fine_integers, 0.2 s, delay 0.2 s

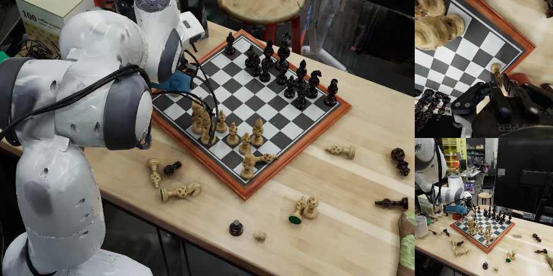R 567 161 68, 25 7 -97, -25 97 0, 21. Camera -239 -382 1156, 51 29 -81, 48 -88 -1
56693,16128,6795,-3662,28586,519,2145

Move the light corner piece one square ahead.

56519,15984,6897,-3672,28583,508,378
